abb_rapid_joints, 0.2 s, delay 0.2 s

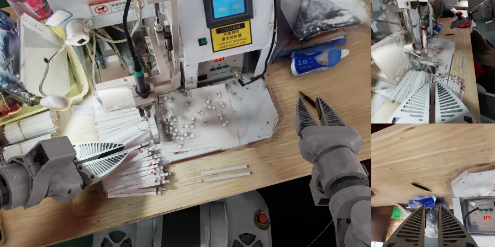R joints -93 -30 1 -130 -127 56 34, 592 -269 60, 84 -1 -55, 1 100 0, 30. L joints 91 59 4 -125 -37 43 -35, 486 123 52, 43 -64 -64, -83 -55 0, 10. Camera 285 -12 798, 33 0 -94, 1 -100 0
T_ROB_R: MoveAbsJ [-93.0,-30.0,0.7,-129.6,-126.7,55.7,33.8], vmax, fine, tool0;
T_ROB_R: g_MoveTo 29.9;
T_ROB_L: MoveAbsJ [91.4,58.9,3.7,-124.6,-36.8,43.2,-34.6], vmax, fine, tool0;
T_ROB_L: g_MoveTo 9.9;

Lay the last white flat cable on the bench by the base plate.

T_ROB_R: g_MoveTo 31.4;
T_ROB_L: MoveAbsJ [91.0,60.2,4.8,-120.1,-36.0,38.9,-36.8], vmax, fine, tool0;
T_ROB_L: g_MoveTo 10.1;
